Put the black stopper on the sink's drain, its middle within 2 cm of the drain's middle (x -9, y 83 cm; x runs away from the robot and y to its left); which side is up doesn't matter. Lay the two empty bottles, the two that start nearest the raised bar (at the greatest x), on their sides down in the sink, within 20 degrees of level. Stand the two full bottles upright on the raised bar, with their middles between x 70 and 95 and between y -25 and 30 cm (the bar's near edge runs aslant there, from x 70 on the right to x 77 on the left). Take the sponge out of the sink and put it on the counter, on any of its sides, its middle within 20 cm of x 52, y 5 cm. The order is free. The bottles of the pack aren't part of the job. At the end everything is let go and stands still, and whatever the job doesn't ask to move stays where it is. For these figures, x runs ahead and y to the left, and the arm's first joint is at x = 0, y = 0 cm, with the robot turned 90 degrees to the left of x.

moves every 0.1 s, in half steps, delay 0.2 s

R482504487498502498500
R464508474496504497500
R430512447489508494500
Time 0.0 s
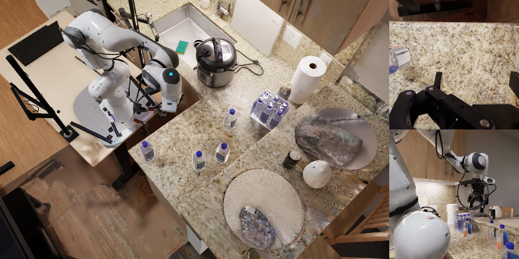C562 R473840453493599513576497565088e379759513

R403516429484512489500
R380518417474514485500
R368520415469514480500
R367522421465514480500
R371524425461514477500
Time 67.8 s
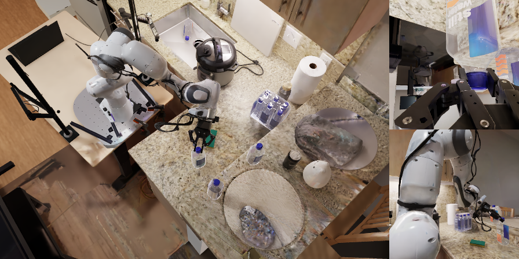C562 R505857404478559422596499471031e417763484

R506500499
R506498499
R506500499
R504502499
R502504498
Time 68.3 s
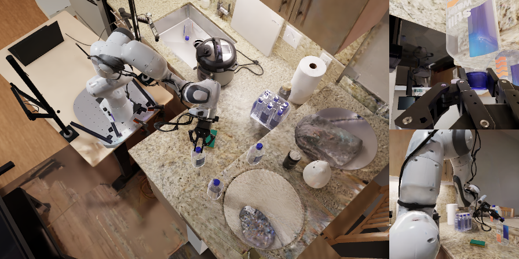C562 R506857404477560423596501472031e417763484

hold
hold
hold
hold
hold
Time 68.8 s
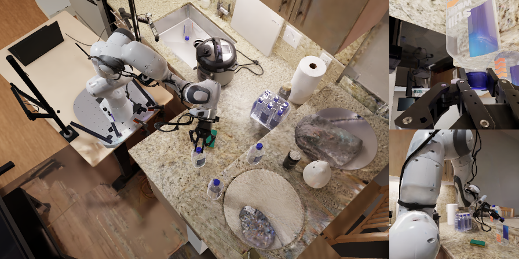C562 R506858404477560423596501472031e417764484

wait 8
R503492531503500505490
R505484564507500509490
R510476609514500515490
R510468644517500519490
R509460664521500522490
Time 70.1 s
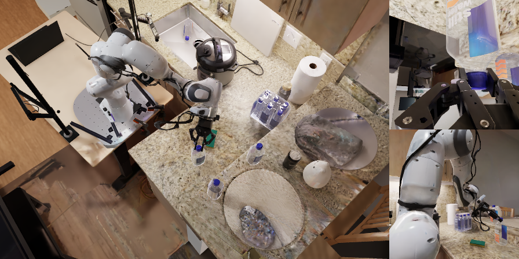C562 R507857410475561425596505471031e417764485

R504456669523498522490
R500456666523498520490
R497456662525496520490
R495458661525494519490
R493458661525494519490
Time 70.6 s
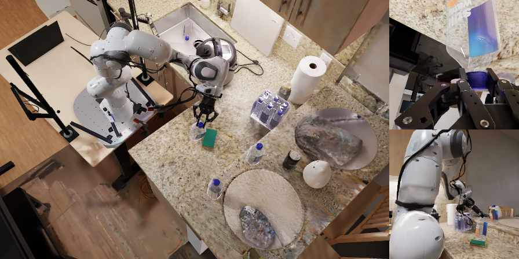C562 R508850442466567434594521474031e418763492

R491454661525492519490
R489452660528490517490
R487450658528486517490
R485450658528484517490
R481448657528482517490
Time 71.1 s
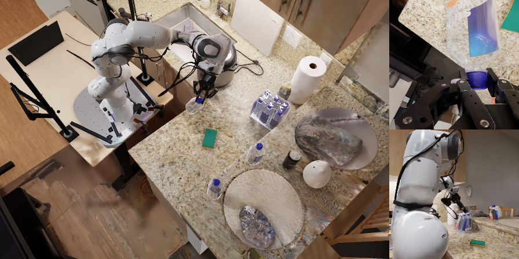C562 R507843474462573444592536484030e419762497

R481450659528480515490
R479452659528478513490
R479454659528478513490
R477460660531476511490
R476466662531476511490
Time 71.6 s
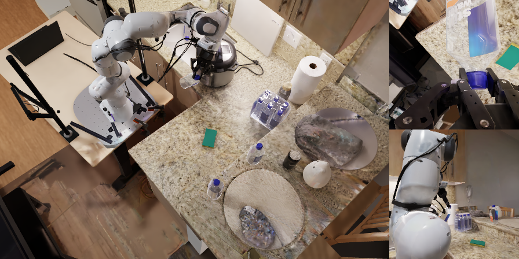C562 R503835502462578451589545501030e418762501

R476478664531478507490
R476488664533480508490
R476504664534484504490
R474516664534486502490
R476538664535492496490
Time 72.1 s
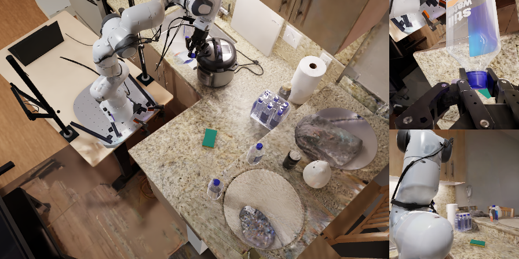C562 R497829534465585460585547524030e419763505

R478556665534498492490
R479578661532506491490
R476594654530510491490
R477610648527514496490
R478618642524516500490
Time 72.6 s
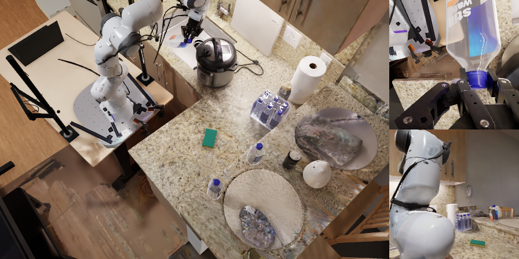C562 R492835564469592478583538541030e420763507

R482622641521518508490
R484626643520518514490
R492628643516516523490
R502632642511512530490
R508634645508508538490
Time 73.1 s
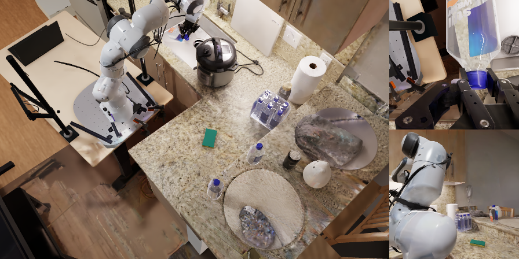C562 R487855592465594495584533543030e432771509

R511636650507504542490
R506640645507500542490
R499642638505498539490
R491644626509494532490
R482644619514492525490
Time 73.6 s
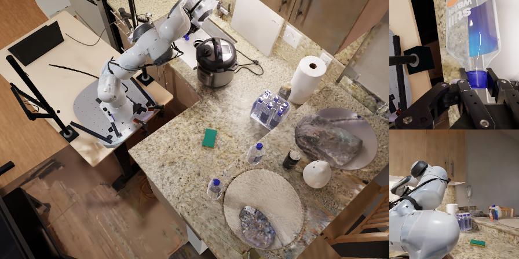C562 R486876614447585500574547548030e453791517

R472646607522490514490
R465646600528488505490
R460648591533488496490
R455650586535488488490
R449644574533488483490
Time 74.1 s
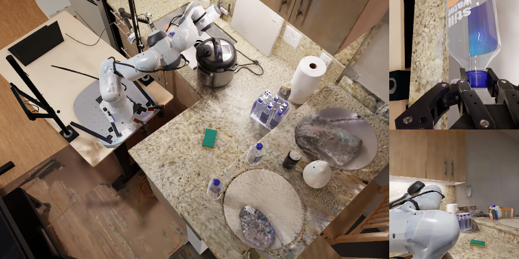C562 R479905634434575508563549560030e463818530

R442638565534488481490
R447624552530490481490
R450610542526490480490
R463592528519492483490
R470578519513494484490
